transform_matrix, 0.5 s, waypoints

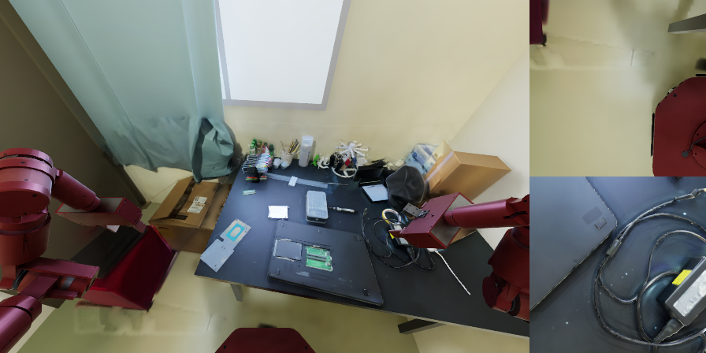R 419 -409 260, 47 4 -88, 58 -76 28, 74. L 411 413 251, 18 1 -98, 0 -100 -1, 74. Base. Camera 128 0 706, 75 1 -66, 1 -100 0
right matrix: 0.661 0.585 0.471 0.419 0.648 -0.761 0.037 -0.409 0.380 0.281 -0.882 0.260; gripper: 0.074
left matrix: 0.983 0.001 0.185 0.411 -0.002 -1.000 0.015 0.413 0.185 -0.015 -0.983 0.251; gripper: 0.074
base: 0.000 0.000 0.000

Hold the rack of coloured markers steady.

right matrix: 0.660 0.585 0.470 0.419 0.648 -0.761 0.038 -0.409 0.380 0.280 -0.882 0.260
left matrix: 0.983 0.000 0.184 0.411 -0.002 -1.000 0.015 0.413 0.184 -0.015 -0.983 0.251
base: 0.021 -0.011 0.018
